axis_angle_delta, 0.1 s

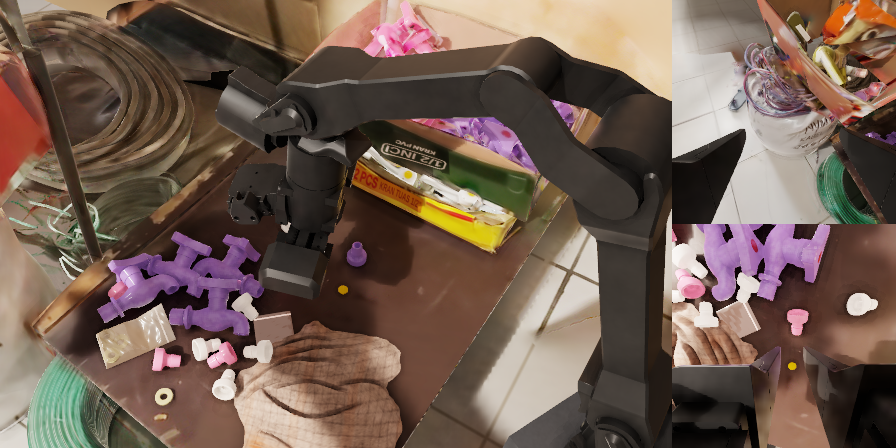R 338 -152 63, 5 7 -100, 72 -69 -1, 21. L 352 308 298, 78 -1 -63, 0 -100 1, 86. Camera -49 43 655, 54 -32 -78, -51 -86 0

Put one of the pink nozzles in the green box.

right position: 1.3 0.2 -2.6; rotation: -0.36 0.24 0.90 0.5; gripper: 2.2
